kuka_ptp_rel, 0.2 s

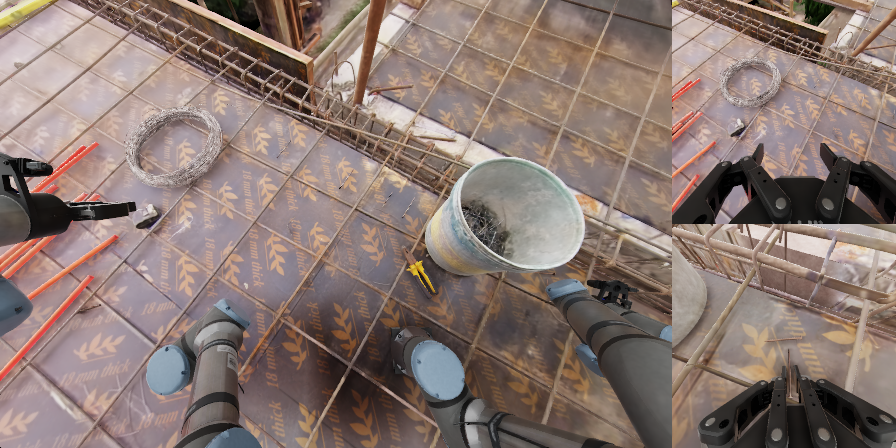R joints -156 -112 -123 -22 110 -54, 187 -856 34, 40 -6 -91, -16 -99 0, 15. L joints -46 -53 -111 -85 70 42, 376 397 426, 48 -1 -88, -3 -100 0, 87. Camera 178 -109 886, 30 2 -95, -1 -100 -3

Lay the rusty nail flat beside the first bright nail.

R: PTP_REL {A1 0.03, A2 -0.40, A3 0.02, A4 0.39, A5 -0.01, A6 0.02}
R: GRIP(14.7)
L: GRIP(87.6)
